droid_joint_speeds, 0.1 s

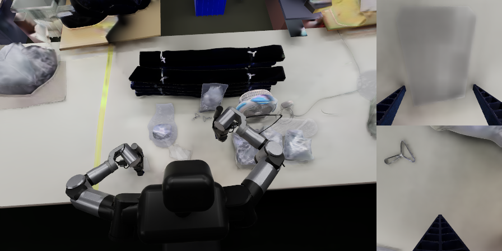R joints -62 -58 52 -92 -77 86 25, 391 -224 114, -1 -1 -100, -94 -34 1, 0. L joints -30 68 -49 -114 61 72 -54, 274 265 12, 0 -1 -100, 100 5 0, 102. Camera 20 -28 1292, 37 -2 -93, -6 -100 -1

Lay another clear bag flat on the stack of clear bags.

[0.00, 0.00, 0.00, 0.00, 0.00, 0.00, 0.00, 1.00, 0.00, 0.00, 0.00, 0.00, 0.00, 0.00, 0.00, 0.03]
